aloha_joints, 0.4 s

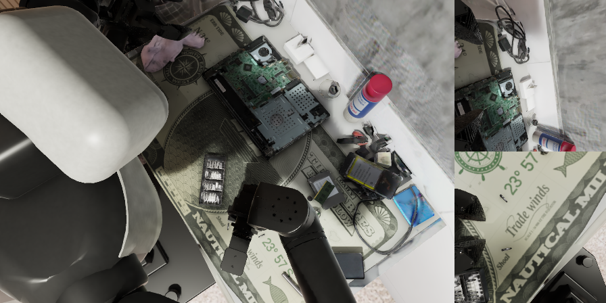R joints -65 -53 97 -121 52 -52 66, 227 -164 53, -1 0 -100, -63 78 1, 27. L joints 19 10 28 -154 -13 74 -55, 379 335 227, 79 -22 -58, -27 -96 1, 92. Camera 148 -201 964, 15 23 -96, 84 -54 0
[0.336, 0.168, 0.496, -2.682, -0.231, 1.293, -0.953, 1.00, -1.134, -0.918, 1.687, -2.120, 0.914, -0.904, 1.144, 0.29]

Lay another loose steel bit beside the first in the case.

[0.336, 0.168, 0.496, -2.682, -0.231, 1.293, -0.953, 1.00, -1.163, -0.921, 1.628, -2.163, 1.495, -1.338, 0.587, 0.29]
